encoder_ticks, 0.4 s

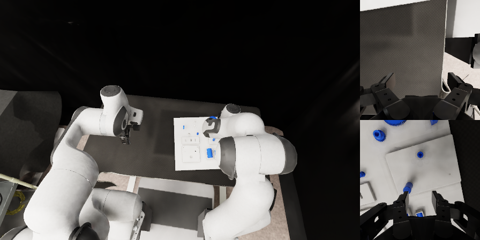R joints 20 11 -17 -142 9 155 -43, 480 -238 87, 3 1 -100, -13 -99 -1, 40. L joints 0 -40 0 -153 0 112 45, 327 250 316, -2 -1 -100, -100 0 2, 85. Camera -81 -23 1156, 53 4 -85, 10 -100 2
2272,2178,1852,427,2154,3808,1554,40,2052,1588,2050,302,2043,3322,2563,85

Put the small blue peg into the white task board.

2267,2268,1844,562,2174,3738,1637,40,2052,1588,2050,302,2043,3322,2563,85
